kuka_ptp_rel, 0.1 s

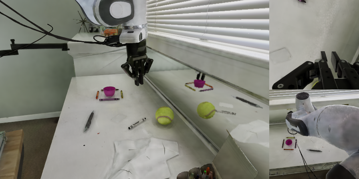R joints 21 11 -11 -122 5 139 92, 588 107 113, 10 4 -99, 99 9 11, 17. Camera 286 -483 344, 40 84 -37, 90 -43 0

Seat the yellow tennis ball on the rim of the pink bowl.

PTP_REL {A1 -0.75, A2 -0.57, A3 -0.46, A4 -0.45, A5 -0.75, A6 0.33, A7 -2.88}
GRIP(17.3)
